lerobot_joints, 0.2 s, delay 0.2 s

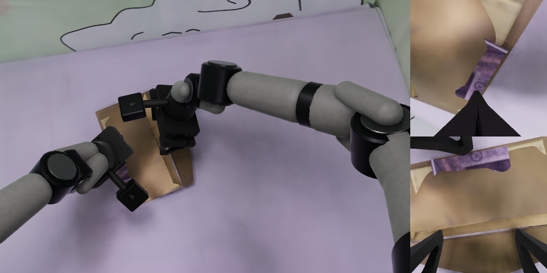R joints -59 8 -79 -64 27 28 -46, 449 89 46, -13 41 -90, 99 7 -11, 75. L joints -54 56 -83 -98 -48 -4 -31, 424 185 33, 35 -16 -92, -45 83 -32, 0. Camera 24 71 1092, 36 -6 -93, -16 -99 0
{"right_j1.pos": -59.1, "right_j2.pos": 7.6, "right_j3.pos": -78.6, "right_j4.pos": -64.3, "right_j5.pos": 26.8, "right_j6.pos": 28.3, "right_j7.pos": -46.3, "right_grip.pos": 83, "left_j1.pos": -53.9, "left_j2.pos": 55.9, "left_j3.pos": -82.8, "left_j4.pos": -98.5, "left_j5.pos": -48.2, "left_j6.pos": -4.4, "left_j7.pos": -31.5, "left_grip.pos": 0}

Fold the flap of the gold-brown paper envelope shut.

{"right_j1.pos": -56.5, "right_j2.pos": 10.4, "right_j3.pos": -73.2, "right_j4.pos": -64.1, "right_j5.pos": 37.6, "right_j6.pos": 37.7, "right_j7.pos": -42.4, "right_grip.pos": 75, "left_j1.pos": -53.9, "left_j2.pos": 55.8, "left_j3.pos": -84.4, "left_j4.pos": -100.6, "left_j5.pos": -48.2, "left_j6.pos": -1.0, "left_j7.pos": -33.5, "left_grip.pos": 0}
